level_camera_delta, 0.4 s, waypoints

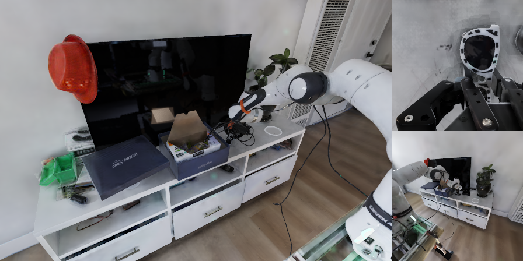R 226 722 1035, -21 97 12, -84 -24 48, 27. Camera 743, 0 54 84, 100 -1 0

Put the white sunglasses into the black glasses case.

R507414505501516500473
